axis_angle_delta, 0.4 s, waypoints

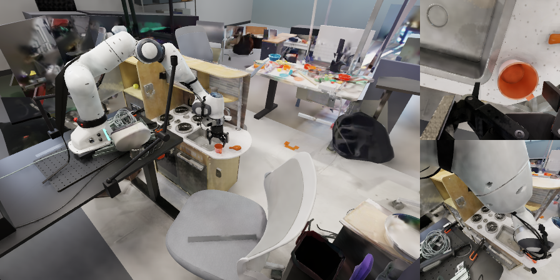R 527 -380 49, 2 -3 -100, 34 -94 4, 85. Camera -317 -1081 903, 60 54 -60, 67 -74 1

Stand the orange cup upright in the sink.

position: 0.5 -0.9 -2.3; rotation: -0.84 0.41 0.36 1.4; gripper: 8.6
